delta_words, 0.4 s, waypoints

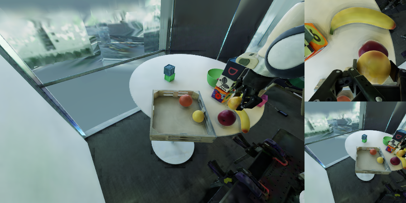R 377 365 343, 1 100 3, -13 3 -99, 57. Camera 493, 0 72 70, 100 0 0

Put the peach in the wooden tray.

R left 64 down 1 near 12 tipnear 1 tipleft 1 close 23
